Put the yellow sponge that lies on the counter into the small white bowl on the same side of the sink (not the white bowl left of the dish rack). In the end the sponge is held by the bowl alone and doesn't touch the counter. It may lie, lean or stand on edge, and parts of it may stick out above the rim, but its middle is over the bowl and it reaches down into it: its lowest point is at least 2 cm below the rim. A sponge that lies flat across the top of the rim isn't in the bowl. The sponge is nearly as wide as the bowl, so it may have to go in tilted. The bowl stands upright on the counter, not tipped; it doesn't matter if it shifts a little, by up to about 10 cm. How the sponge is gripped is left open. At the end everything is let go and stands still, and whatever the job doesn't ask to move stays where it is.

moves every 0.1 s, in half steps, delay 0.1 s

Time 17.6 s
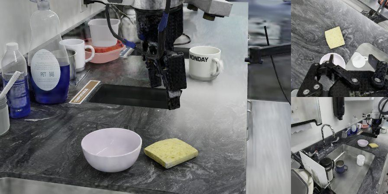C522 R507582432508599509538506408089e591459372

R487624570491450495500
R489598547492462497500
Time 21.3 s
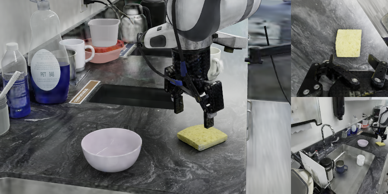C522 R524602459508599506561500420089e579464384

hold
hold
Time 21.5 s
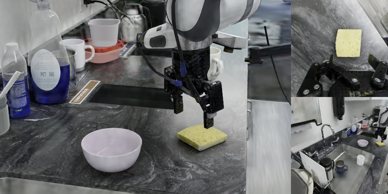C522 R524602459508599506561500420089e579464384

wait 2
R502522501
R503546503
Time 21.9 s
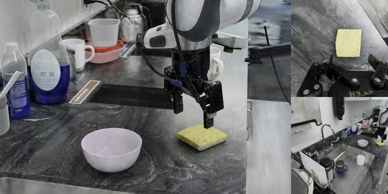C522 R524602459508599506561500420089e578464384

R505564504
R507574505
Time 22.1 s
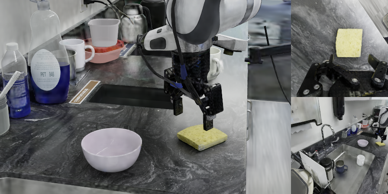C522 R524605459507600506560501420089e577465385

R506560507
R504542506
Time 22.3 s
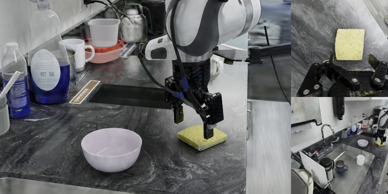C522 R525610459508599507560501420089e574467386

R500524504
R499510504
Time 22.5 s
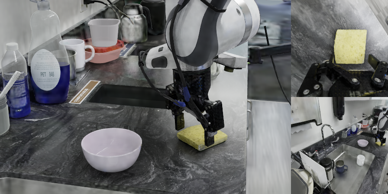C522 R525613459508599507560500420089e572468387

R497504503
R497504503
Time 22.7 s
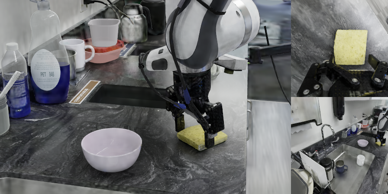C522 R525613459508599507560500420089e572468388

R499504504
R499504504
R497504503
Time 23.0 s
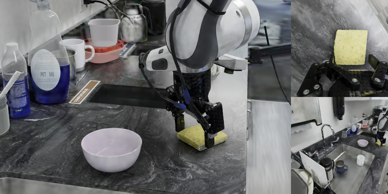C522 R525613459508599507560500420089e572468388

R497504503
R495504502500500500460
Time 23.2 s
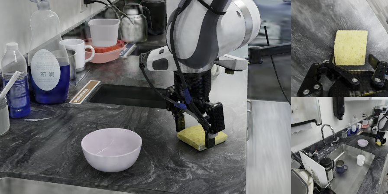C522 R525613459508599506560500420089e572468388

R497504503500500500460
R497504501500500500460
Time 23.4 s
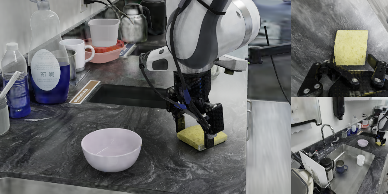C522 R525614459508599506561500420076e572468388

R499502502500500500465
R500502500500500500474
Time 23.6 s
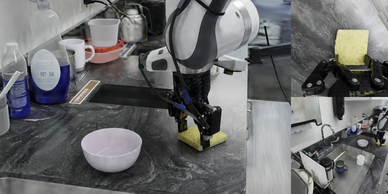C522 R525614460508599506561500420066e572468388

R500502500500500500474
R494474498500500500474
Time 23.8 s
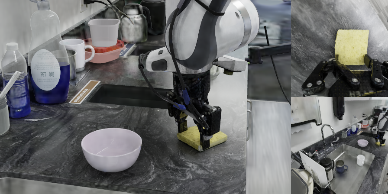C522 R525614460508599506561500420066e572468389

R489446494
R462412477495500507490
R439384456489500513490
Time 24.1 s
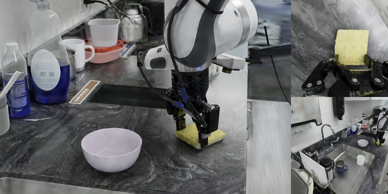C522 R523611461507600507561501421066e573468388

R412380433481500523490
R396386419474500529490
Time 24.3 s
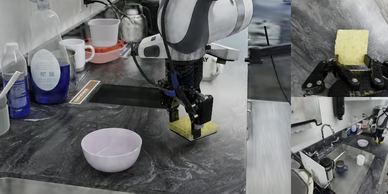C522 R516603458502600504560502420066e575466385

R388408412470500534490
R383428412467498537490
